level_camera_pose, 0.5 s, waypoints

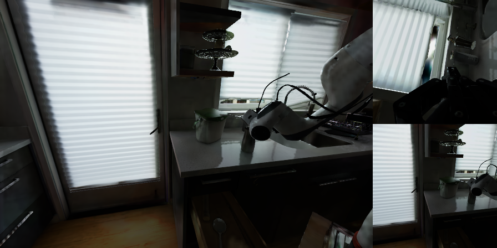R 460 182 809, 46 -1 89, 19 98 -8, 3. Camera 436, 1 29 96, 100 -2 0
R615546452546499589519598492003

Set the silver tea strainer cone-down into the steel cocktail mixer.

R621548452546498589519598492000
